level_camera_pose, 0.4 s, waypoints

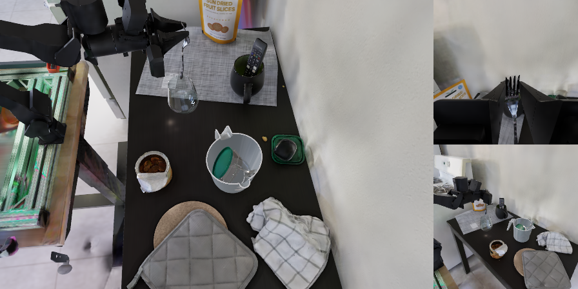R -76 427 498, 95 9 31, 30 13 -95, 16. Camera 714, 0 89 45, 100 0 0
R481607375595509531530513405016

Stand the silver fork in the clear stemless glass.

R481621375594514532530513406000
